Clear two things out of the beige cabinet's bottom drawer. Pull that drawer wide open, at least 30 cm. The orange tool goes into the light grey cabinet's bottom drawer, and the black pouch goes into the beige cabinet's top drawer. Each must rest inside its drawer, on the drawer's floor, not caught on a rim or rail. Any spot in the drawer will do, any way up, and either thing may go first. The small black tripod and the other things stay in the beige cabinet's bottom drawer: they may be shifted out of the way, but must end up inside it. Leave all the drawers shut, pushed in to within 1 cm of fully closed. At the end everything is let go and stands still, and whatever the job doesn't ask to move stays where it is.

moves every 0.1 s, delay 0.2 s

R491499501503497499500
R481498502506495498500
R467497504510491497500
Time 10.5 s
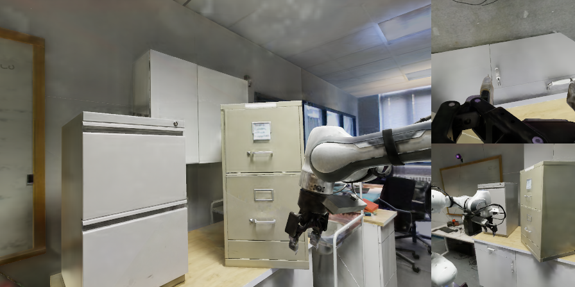C498 R561574401481598511414489450087e633505288

R458497505512488496500
R460498506512488495500
R459499507513488495500
R457498509514487495500
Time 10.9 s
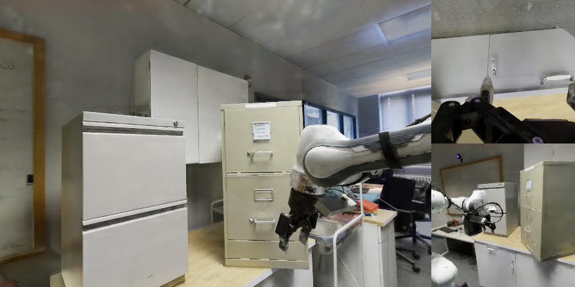C498 R552573402482597518418495442087e632504288

R461497509512489495500
R458497508513488495500
R456495509513488495500
R458494510512489495500
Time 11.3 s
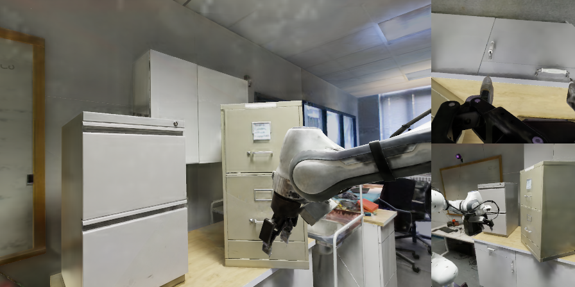C498 R540573403483594528426507433087e629503291

R455493510513488495500
R452492511513488495500
R455493510512489496500
R453493510512489496500
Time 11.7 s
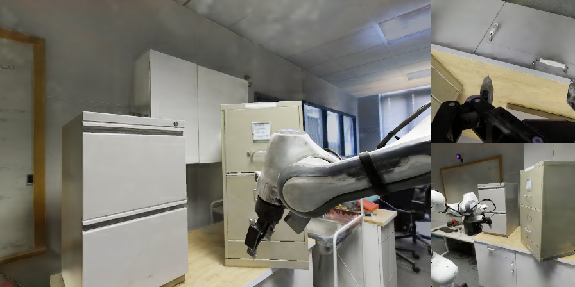C498 R528572404483591538436519426087e626501293

R451493510513489496500
R454493510512490496500
R452493510512490496500
R450492512513489496500
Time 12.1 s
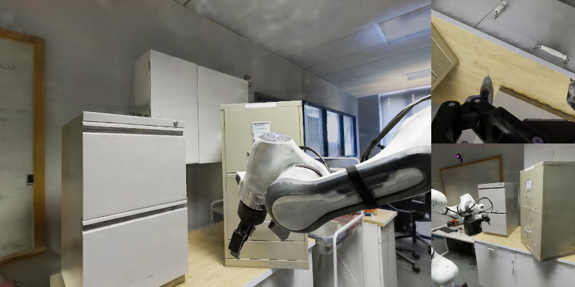C498 R516571405482586547447532421087e621500297

R455492513512490497500
R453492513512490497500
R451492514513490497500
R454492513512491497500
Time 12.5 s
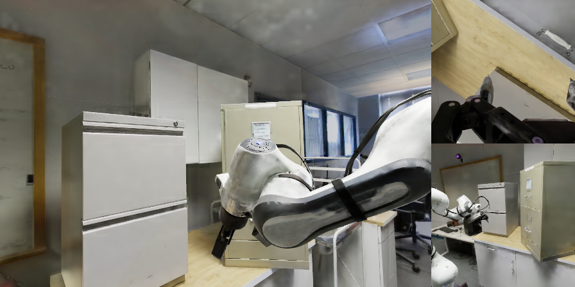C498 R503570406479581555459544420087e615498301

R451493512512490497500
R448492512513489497500
R452492512512490498500
R450492512512489498500
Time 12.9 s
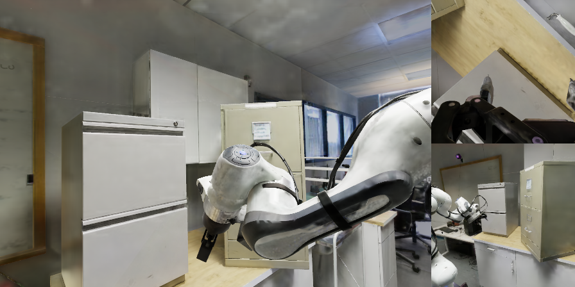C498 R491568407476574563470556423087e609498306

R448492512512488497500
R451492512511489498500
R448492511512489498500
R446492512512488498500
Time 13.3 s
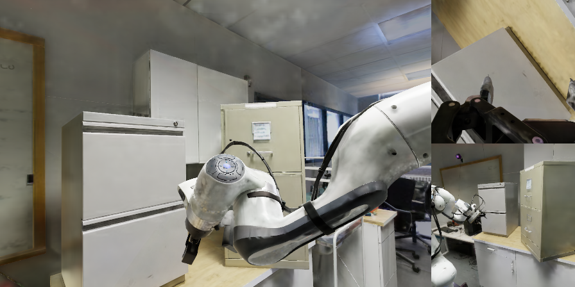C498 R479567408471566569482567428087e603498312

R449493511511489499500
R448493511511489498500
R446492511512488498500
R450492511511490498500
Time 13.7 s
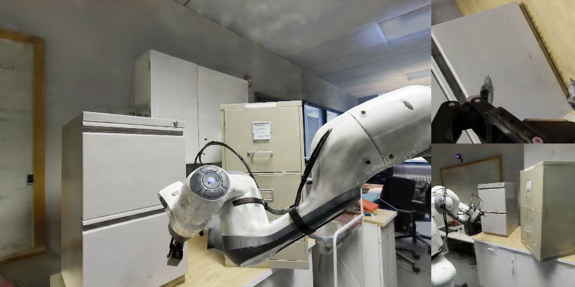C498 R466566410465559573494576435087e597499321

R448492510512490498500
R446492510513489498500
R450492509512491498500
R448493509512490498500
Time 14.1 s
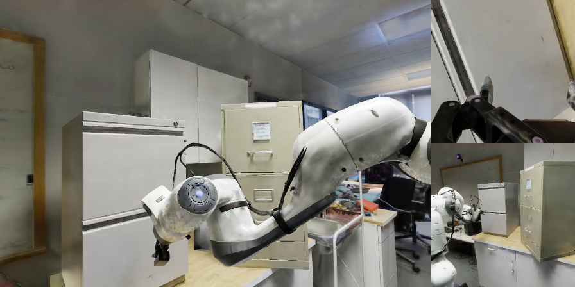C498 R453565411457551574505583445087e591501329

R449493509512491498500
R451492509512491498500
R462494508509494498500
R467494508508495498500
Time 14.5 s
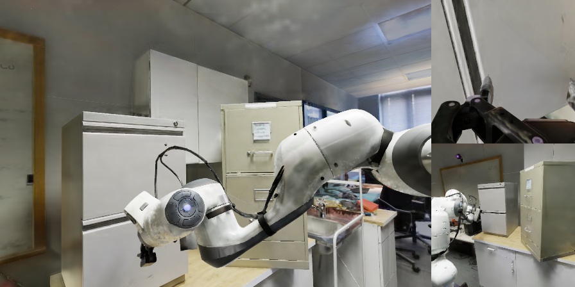C498 R441564412450544574513589456087e585504337

R471493508508495498500
R473492508508495498500
R475492508507496498500
R477493507506496498500
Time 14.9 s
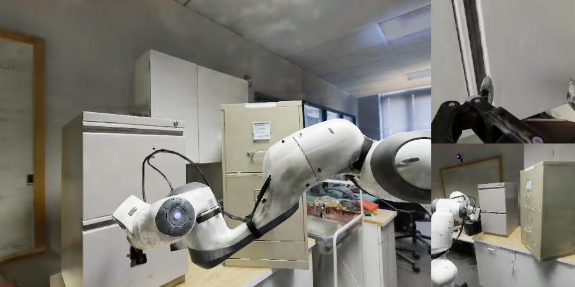C498 R432563413445539574517592464087e580508342

R479494506506497498500
R481494506506497498500
R482494506506497498500
R482494506506497498500
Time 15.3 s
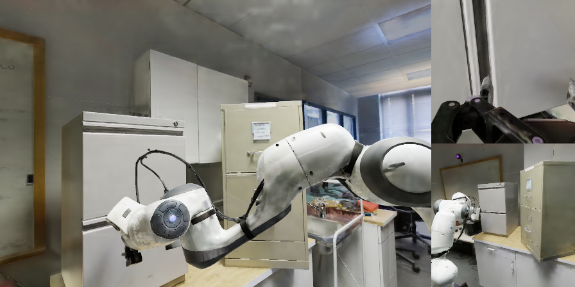C498 R428563413443538573519592467087e578510344

R485494505505498499500
R487495505504499499500
R490495504503499500500
R492495504
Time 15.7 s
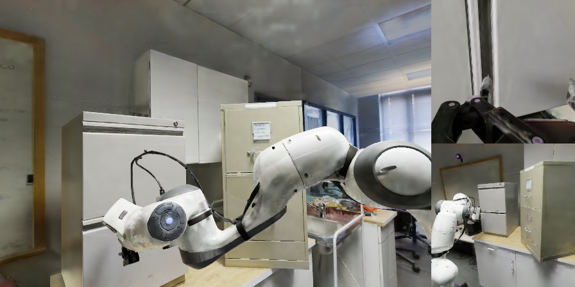C498 R426563414442536573521593470087e576511345

R493494504
R493495504
R494496503
R495498502
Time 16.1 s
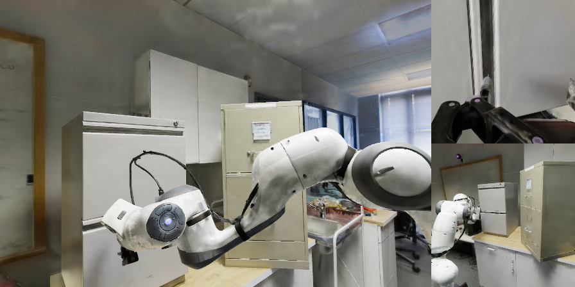C498 R425562414442536573521593472087e576512345

R497499502
hold
hold
hold
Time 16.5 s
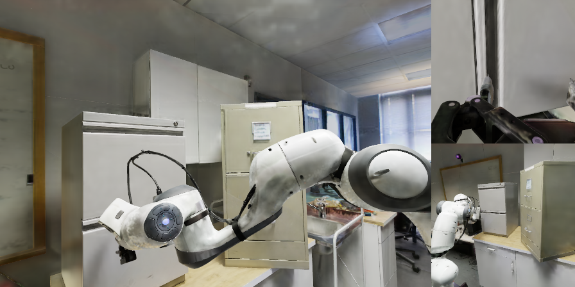C498 R423562415441535573521594473087e575513346

R502499500
R502500499
R498503503
R493506507
R486511514
R478515520
R477515520
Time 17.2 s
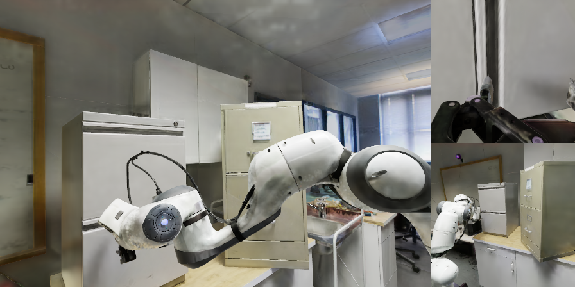C498 R422562416442534574522594473087e574514347

R478513519
R482511515
R485508512
R489509508
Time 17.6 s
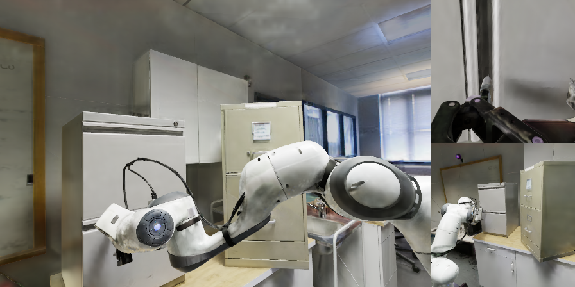C498 R418566421442535574522594473087e569519351

R492511504
R495521501
R497532500498500500500
R500544498496500500500
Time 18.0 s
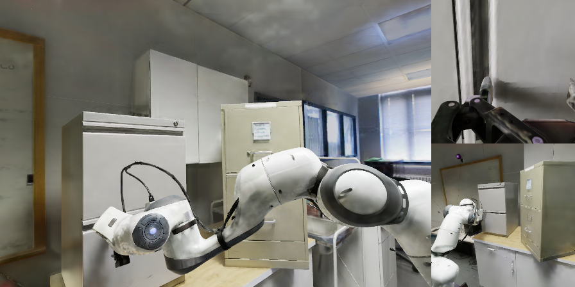C498 R415568424442533574522594475088e566522353

R501555496494500499500
R506555490493500498500
R511554485491500496500
R518554478489500495500
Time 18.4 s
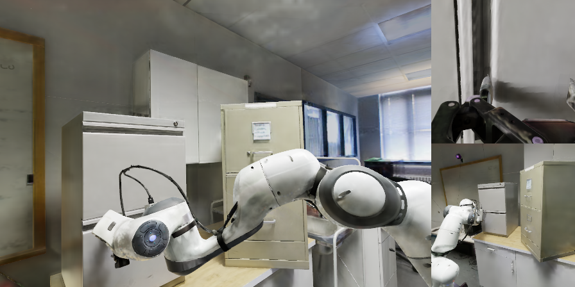C498 R415568424441530575521595478088e566522352

R524554470489500494500
R534554459488500494500
R534554460488500494500
R531554463488500494500
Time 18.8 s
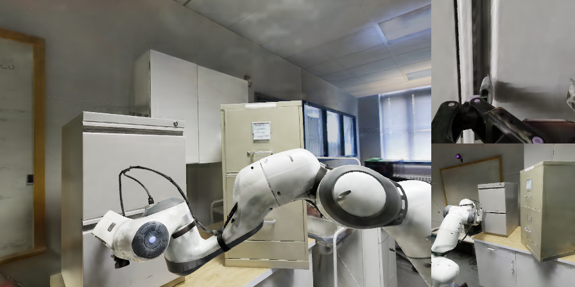C498 R415568424441530575521595478088e566522352

R536554458488500493500
R532554462488499494500
R531554463488499494500
R537554456488499494500
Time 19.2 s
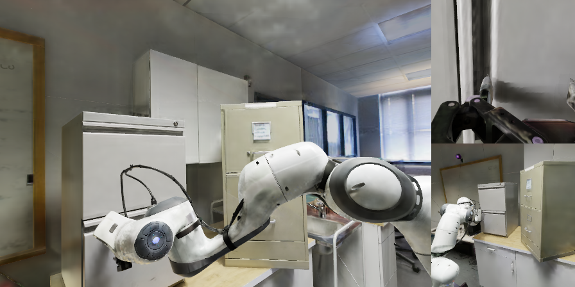C498 R419568419442532575522595477088e569518349

R534554460488499494500
R530554464488499494500
R536554458488499494500
R532554462488499494500
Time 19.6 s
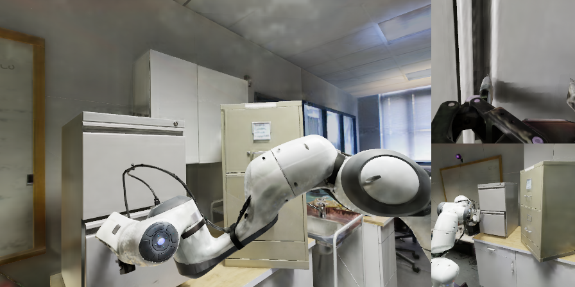C498 R423568415443533575522594476088e572514346

R531554462488499494500
R537554455487499494500
R534554459487499494500
R531554463488499495500
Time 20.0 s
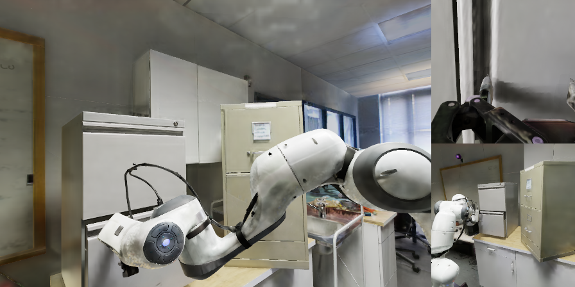C498 R427568411443534575523594475088e575511342

R536554457487499494500
R532554461488499495500
R532554462488499495500
R538554455487499494500
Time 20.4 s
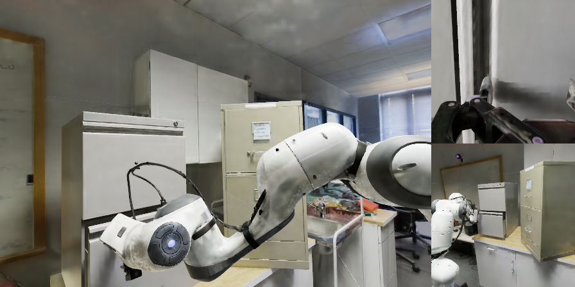C498 R430568407444535575524594474088e578508339

R534554459487499494500
R531554463488498494500
R536554457488498494500
R532554461488498494500
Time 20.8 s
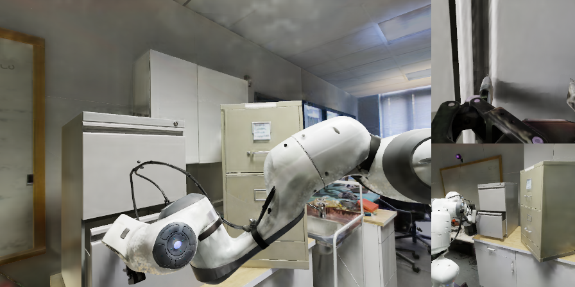C498 R434568402444537575524593473088e581506336

R532554462487498494500
R538554455487498494500
R534554459487498494500
R531554463488498495500
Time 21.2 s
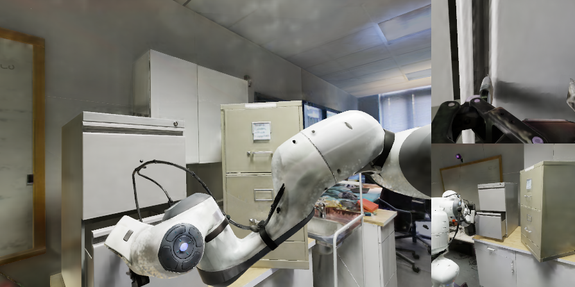C498 R437568399445537574525593472088e584504333

R536553457487498494500
R532554461487498494500
R531554462487498494500
R537553456488498494500
